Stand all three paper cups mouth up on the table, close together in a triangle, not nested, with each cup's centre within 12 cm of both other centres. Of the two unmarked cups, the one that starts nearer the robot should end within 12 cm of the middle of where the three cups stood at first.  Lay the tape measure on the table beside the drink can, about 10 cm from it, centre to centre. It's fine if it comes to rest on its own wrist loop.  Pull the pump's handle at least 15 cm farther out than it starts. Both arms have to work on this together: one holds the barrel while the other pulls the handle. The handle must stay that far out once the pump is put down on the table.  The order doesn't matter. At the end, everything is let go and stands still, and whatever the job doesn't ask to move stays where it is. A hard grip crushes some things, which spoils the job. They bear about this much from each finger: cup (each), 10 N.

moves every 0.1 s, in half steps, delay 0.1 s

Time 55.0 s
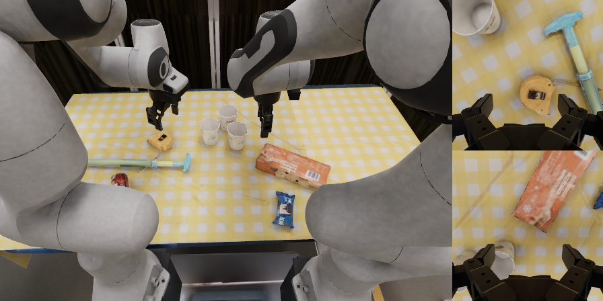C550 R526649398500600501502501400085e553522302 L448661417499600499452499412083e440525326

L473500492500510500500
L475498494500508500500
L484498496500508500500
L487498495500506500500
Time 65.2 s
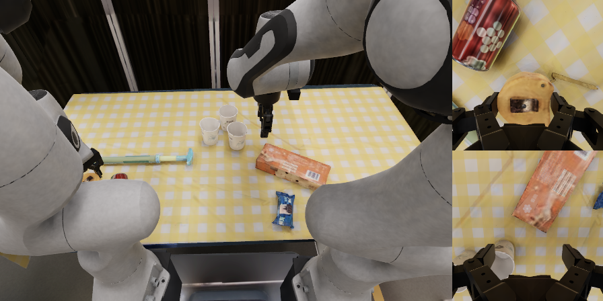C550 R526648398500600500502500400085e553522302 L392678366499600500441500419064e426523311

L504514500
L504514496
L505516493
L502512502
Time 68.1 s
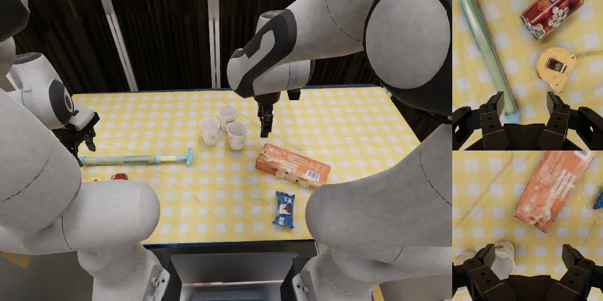C550 R526648398500600500502500400085e553522302 L389663381500600500475500403055e428522305

L493492535498480500500
L496498522498488500500
L498500516500490500500
L495498514500488500500
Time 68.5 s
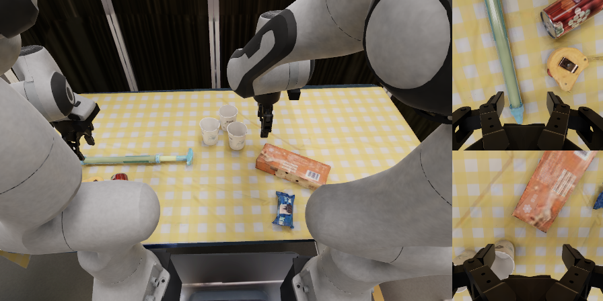C550 R526648398500600500502500400085e553522302 L388662386500600500486500401055e428522309

L496498516500490500500
L498498516500492500500
L499498514500492498500
L497498514500492500500
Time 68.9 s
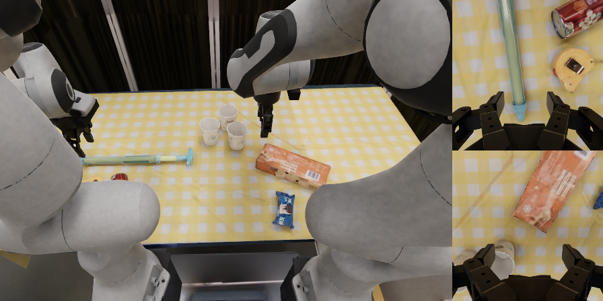C550 R526648398500600500502500400085e553522302 L387661389500600500493500400055e428523310

L498500516498492500500
L499502510
L500502504
hold
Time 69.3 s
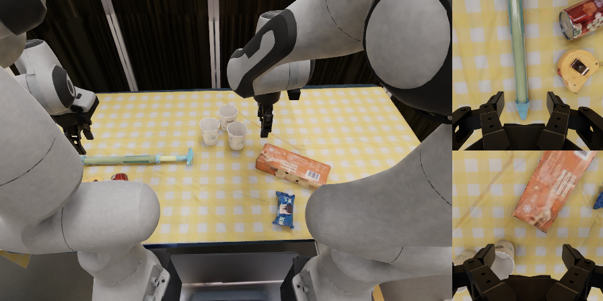C550 R526648398500600500502500400085e553522302 L387661391500600499497499400055e428523312

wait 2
L500508502
L500518504500498500500
L503538508500496500500
L505552514502494500500
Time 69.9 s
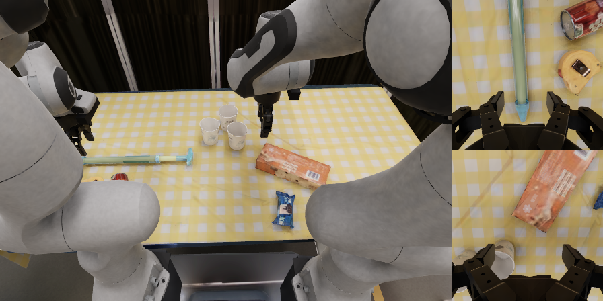C550 R526648398500600500502500400085e553522302 L387664391500600499499499400055e428524316

L505560514
L503552512500496500500
L501542508
L501526508
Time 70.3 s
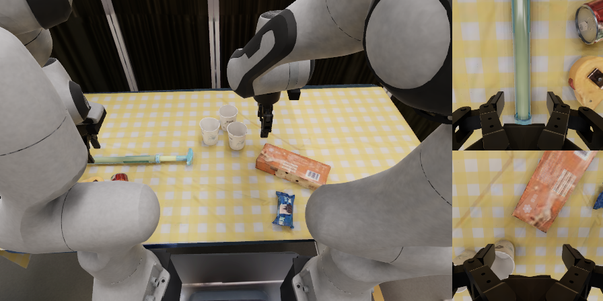C550 R526648398500600500502500400085e553522302 L388675393500600499502499400055e428527327

L501522506
L498520504
L498520504
L498518502502498500500
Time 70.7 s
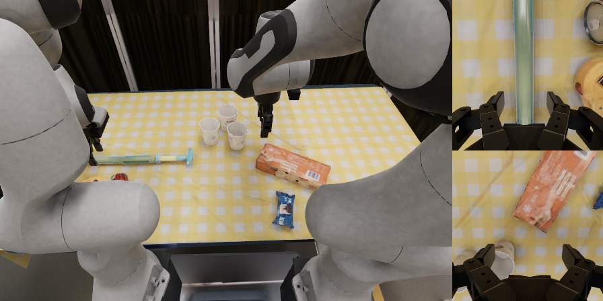C550 R526648398500600500502500400085e553522302 L388679393500600499502499400055e428529332

L500516502
L498510502
L500512502
L500514504
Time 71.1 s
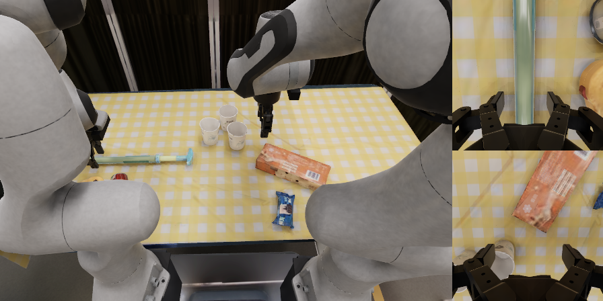C550 R526648398500600500502500400085e553522302 L388681393500600500503500400055e428530335

L498512502
L498506502
hold
hold
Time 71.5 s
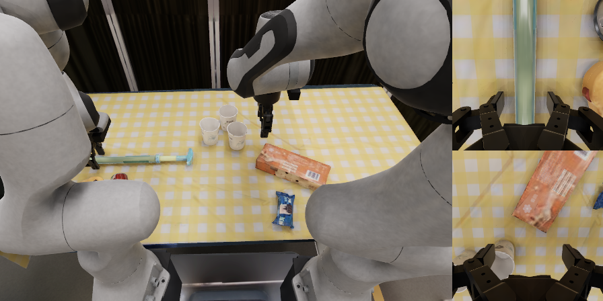C550 R526648398500600500502500400085e553522302 L388683393500600500503500400055e427531336

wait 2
R488500497500500500470 L500500500500500500460
R476502496500500500470 L500500500500500500460
R449506491500502500473 L500500500500500500460
R433508490500504500482 L500500500500500500460
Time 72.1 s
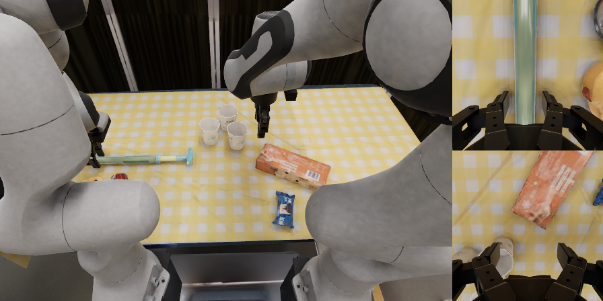C550 R521649397500600500501500400064e552522302 L388683393500600500503500400034e427531336

R445508493500502500491 L500500500500500500466
R449508493 L500496500500500500475
R445508491500504500500 L500492500500500500475
R424510487 L500486500498500500475
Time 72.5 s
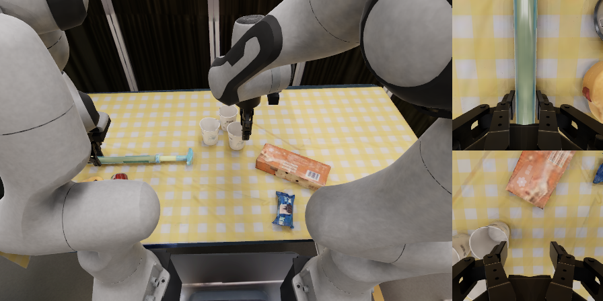C550 R509651395500600500499500400055e552523306 L388682394500600500503500400025e428530336

R447506493 L500490498
R455506496500504500500 L500486500
R447508495 L498480500500502502490
R424510487500504500500 L498472498
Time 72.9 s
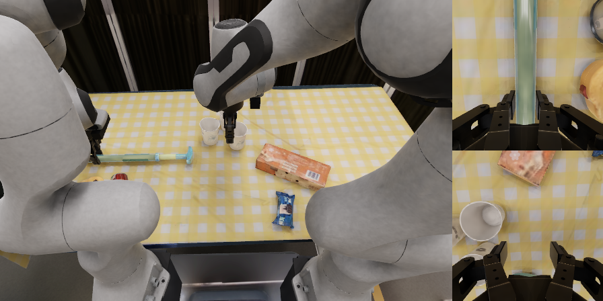C550 R497652393500600500497500400055e551524310 L388680394500600500502500400025e428529333

R449506491 L500480496
R455506494 L498484496500504500490
R445508493500502500500 L496484498500508500490
R422510485500504500500 L494476499500508500490
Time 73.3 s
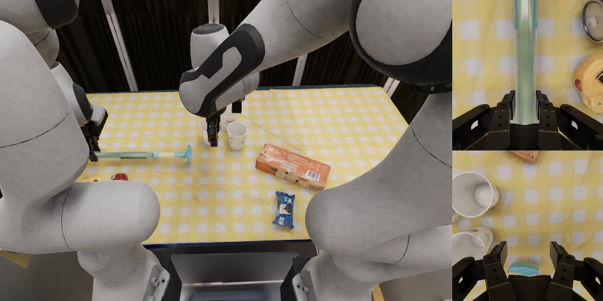C550 R485653390500600500495500400055e551525317 L387675394500600500499500400025e428527329

R451506493 L496482498
R457504496 L496490498498506500490
R445506493500504500500 L496496498498508500490
R426510487 L494494501500508500490
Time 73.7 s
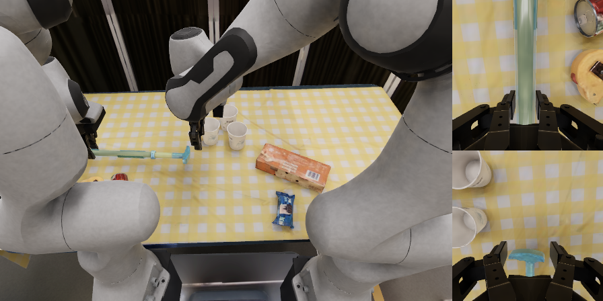C550 R473655388500600500493500400055e549528323 L386673393500600499494499400025e428526326

R449508493 L494494499
R466504499500502500500 L496496496500504500490
R468504497
R463506491500502500500
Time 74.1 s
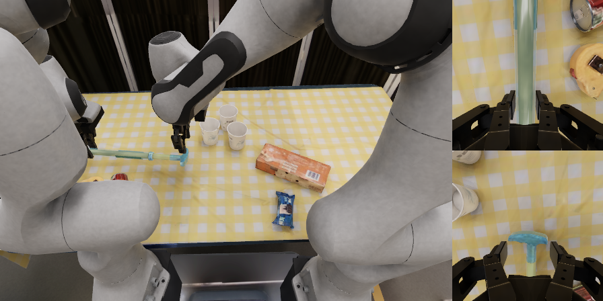C550 R463656386500600500491500400055e547531329 L386672393500600500491500400025e428526326

R471504495 L498498498500502500490
R480502500
R484502500
R490502499
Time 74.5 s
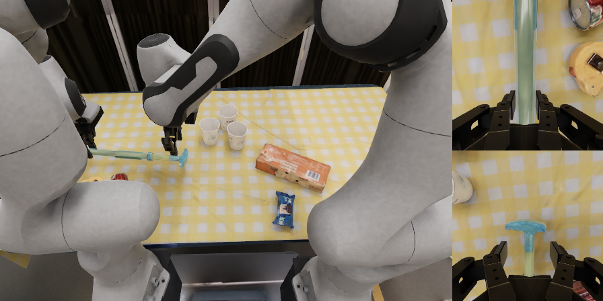C550 R459656385500600500491500400055e545532332 L385672393500600500490500400025e428526325

R492502501500502498500
R488502501
R482502498
R484504498
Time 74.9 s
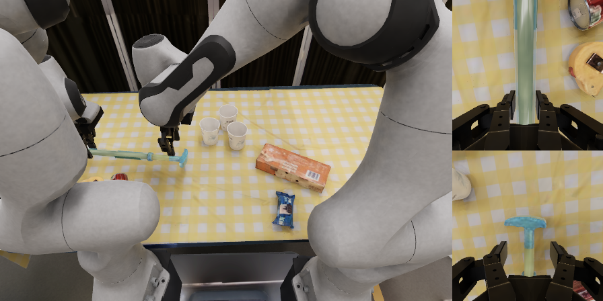C550 R456657385501600500490500401055e544533333 L385672393500600500490500401025e428526325

R492502499
hold
hold
hold
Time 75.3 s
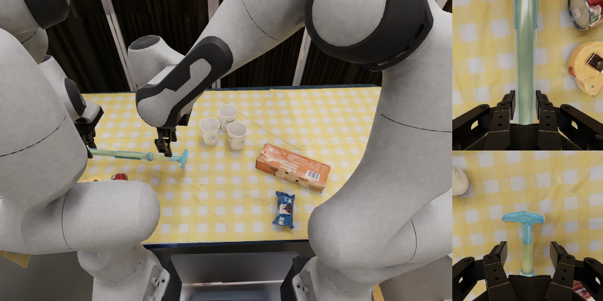C550 R455657385501600500490500401055e543534334 L385672393500600500490500401025e428526325

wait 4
R500510502
R500518502
R500538500
R500550500
R500556500
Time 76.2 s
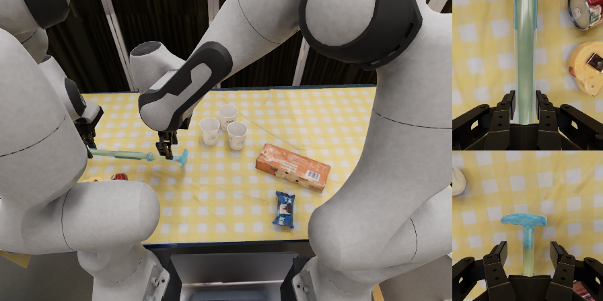C550 R455664385501600499490500401055e542536337 L385672393500600500490500401025e428526325

R498550502
R498532502
R498518502
R500504502
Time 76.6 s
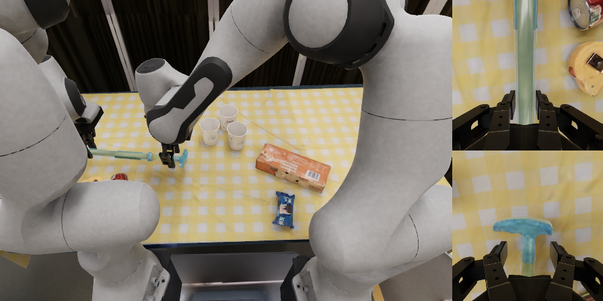C550 R455672385501600500490500401055e540540341 L385672393500600500490500401025e428526325

hold
R498498500500500502460
R498498500500500502460
R500500498500500502460
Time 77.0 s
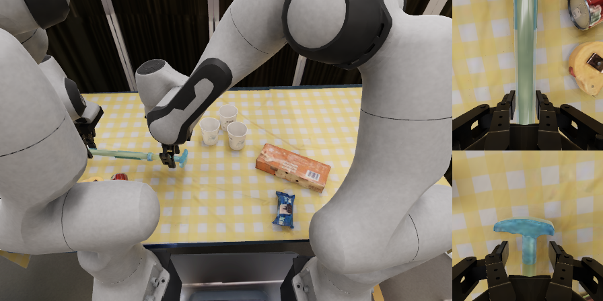C550 R455672385501600500490500401043e540540342 L385672393500600500490500401025e428526325

R502500498500500500460
R502500500500500500466
R500498500500500500474
R508498499500500500482
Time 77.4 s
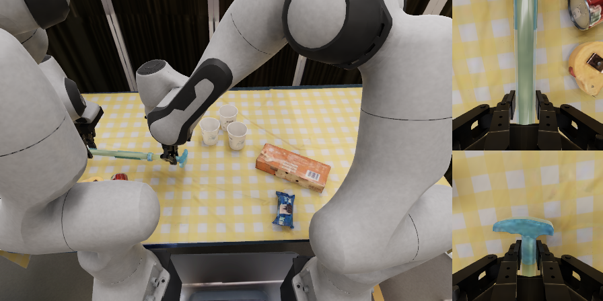C550 R455672385500600500490500401018e540540341 L385672393500600500490500401025e428526325

R518498498500500500482
R540498496500500500482
R554498493
R568500492
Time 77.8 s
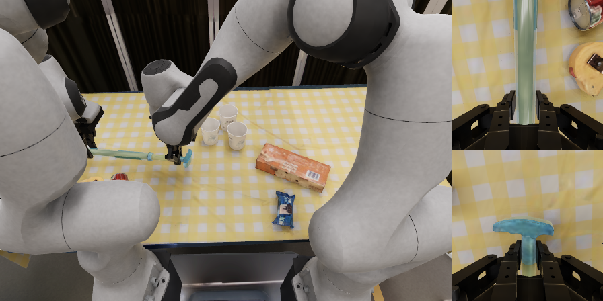C550 R462672385501600500490500401018e542537339 L385672393500600500490500401025e428526325

R571500491
R552500493
R552498493
R558498493
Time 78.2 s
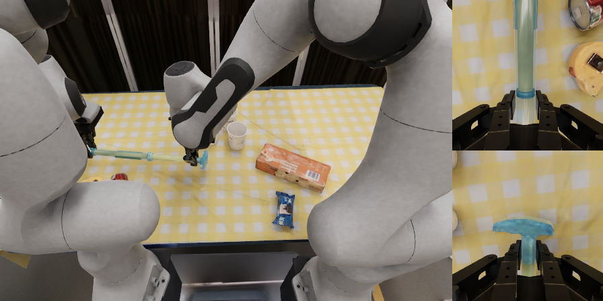C550 R473672383501600500490500401018e547533334 L385672393500600500490500401025e428526325

R556498495
R556500495
R556500493
R554500493
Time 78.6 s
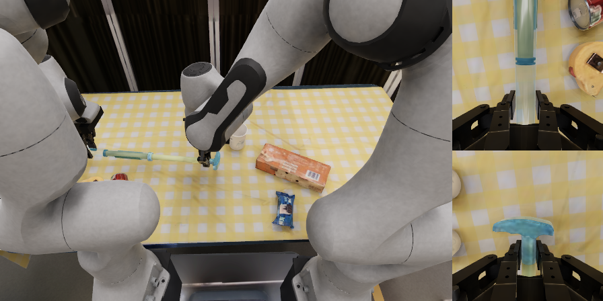C550 R485672382501600500490500401018e550530328 L385672393500600500490500401025e428526325

R556502493 L500504500
R552504493 L500508500
R544504496 L500506502
R530514497 L500516502
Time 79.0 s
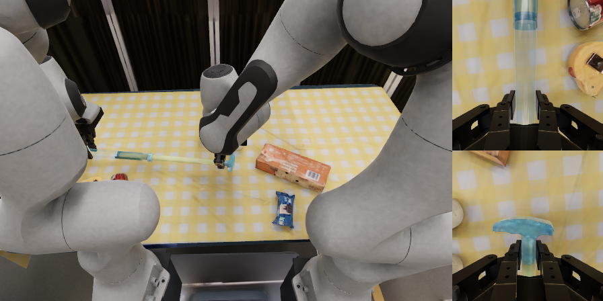C550 R497673381501600500490500401018e552528325 L385673393500600500490500401025e428527327

R518522498 L500524502
R522526500 L500528502
R514526503 L500524504
R502518502 L500518504
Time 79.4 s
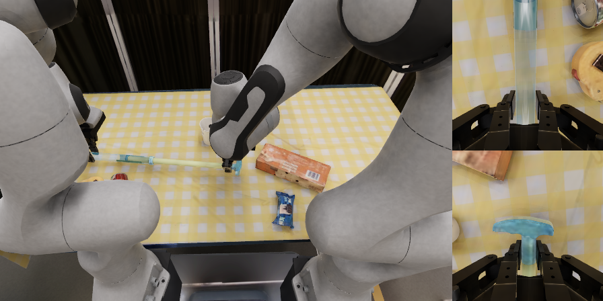C550 R500677380500600500490500401018e553528326 L385677393500600500490500401025e427528331

R498518500 L498516502
R500516502 L500516502
R500516504 L500514504
R500516502 L500514504
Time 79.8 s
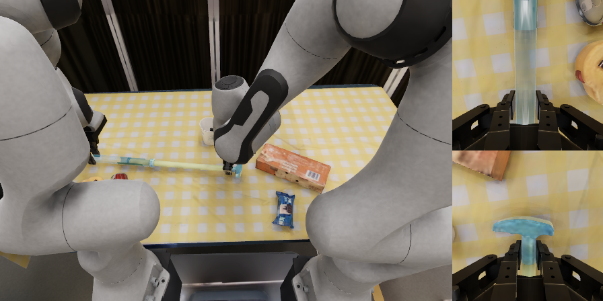C550 R500680380500600500490500401018e553530330 L385680393500600500490500401025e427529334

R498516502 L500514504
R500512502 L500510502
R500506502 L500504502
L500500502
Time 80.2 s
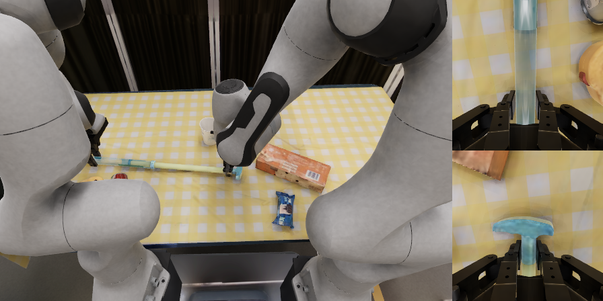C550 R500682380500600500490500401018e552531332 L385682393500600500490500401025e427530336

hold
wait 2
R500500500500500500540 L502500502500502500535
R500500500500500500540 L502500502500502500535
R500500500500500500540 L502500500500500500535
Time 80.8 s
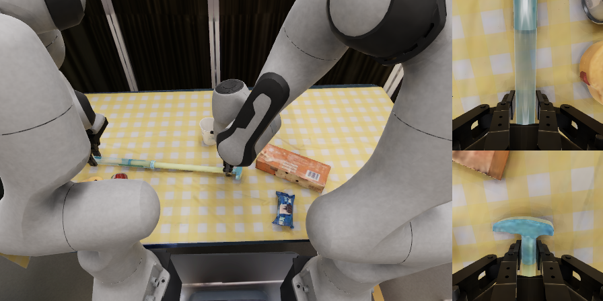C550 R500682381500600500490500401027e552531332 L385682393500600500488500401034e427530336

R500500500500500500533 L500500500500498500526
R498490500500500500525 L500490500500500500518
R498480500500500500517 L500480500500500500509
R500450500500500500509 L502452498
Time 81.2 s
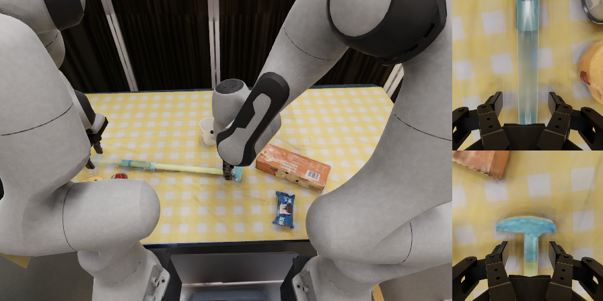C550 R500681381500600500490500401060e552529328 L385681393500600500489500401060e427529333

R502430498 L502432498
R504408496 L502408498
R501398494 L500398496
R501408494 L502408496
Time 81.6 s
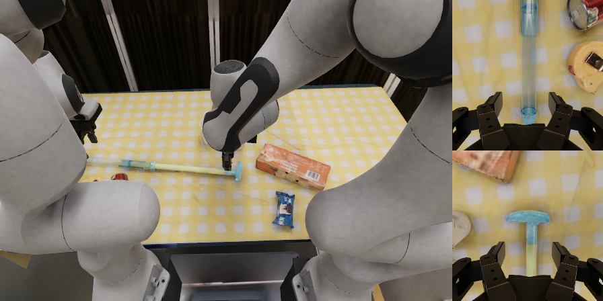C550 R500663381500600501489501401060e551525312 L385663394500600501489501401060e428524319

R502422496 L502422498
R500454496 L500454498
R502470500 L500470498
R502488498 L500488498
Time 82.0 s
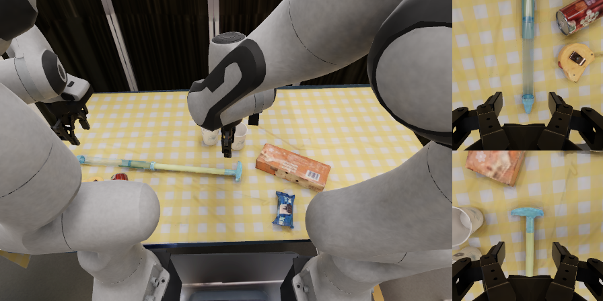C550 R500652381501600500490500401060e549523297 L385652393500600500489500401060e429522307

R500496498 L500496500
hold
hold
hold
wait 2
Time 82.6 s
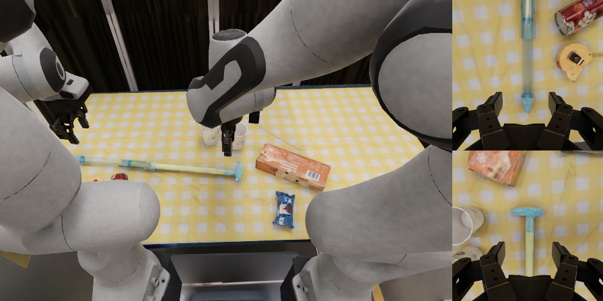C550 R500651381500600500490500401060e549523296 L385651393500600500489500401060e429522306

hold
hold
hold
hold
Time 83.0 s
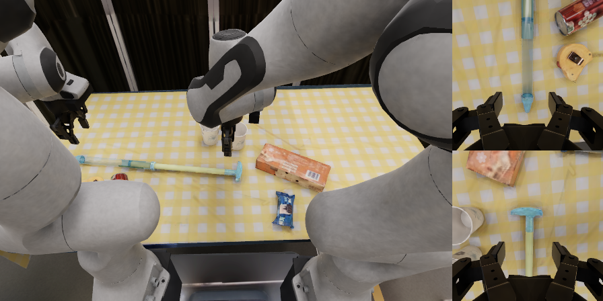C550 R500651381500600500490500401060e549523296 L385651393500600500489500401060e429522306

hold
hold
hold
hold
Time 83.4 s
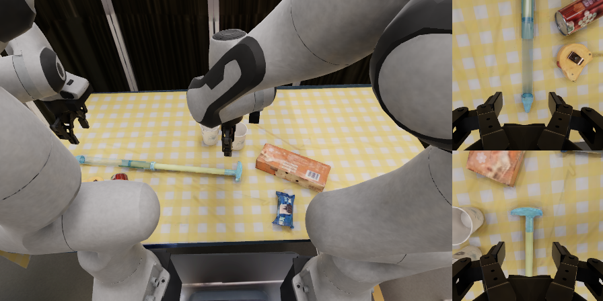C550 R500651381500600500490500401060e549523296 L385651393500600500489500401060e429522306

done
